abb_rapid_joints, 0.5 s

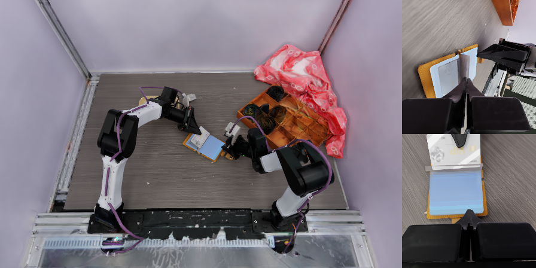R joints 18 95 24 41 -34 -18, 307 -114 22, 50 75 -43, 83 -56 0, 0. L joints -23 131 91 -24 57 -18, 369 -8 50, -9 -87 -49, -27 -45 85, 1. Camera -158 -29 966, 49 1 -87, -1 -100 -2
T_ROB_R: MoveAbsJ [18.3,95.5,23.8,40.8,-33.7,-18.3], vmax, fine, tool0;
T_ROB_R: g_MoveTo 0.0;
T_ROB_L: MoveAbsJ [-22.7,131.0,91.2,-23.7,56.6,-18.1], vmax, fine, tool0;
T_ROB_L: g_MoveTo 0.5;

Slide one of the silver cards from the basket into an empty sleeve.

T_ROB_R: MoveAbsJ [18.3,95.2,24.5,38.7,-32.9,-18.4], vmax, fine, tool0;
T_ROB_L: MoveAbsJ [-23.4,131.7,91.9,-24.7,56.7,-17.6], vmax, fine, tool0;
T_ROB_L: g_MoveTo 0.0;
